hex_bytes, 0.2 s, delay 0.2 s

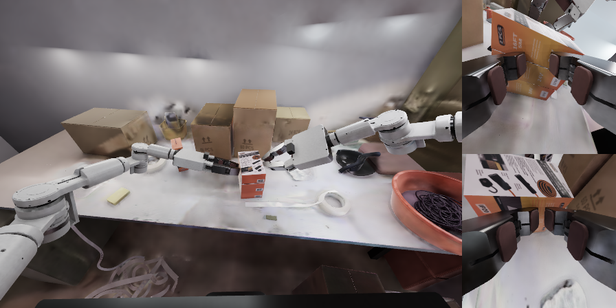R 149 501 562, -67 65 34, 22 -26 94, 23. L 18 514 537, 96 27 -5, 6 -37 -93, 51. Base. Camera 638, -1 62 79, 100 2 0

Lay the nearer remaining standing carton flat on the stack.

7F37E77DE812809808C388098397FB7ED80380A81A800800800
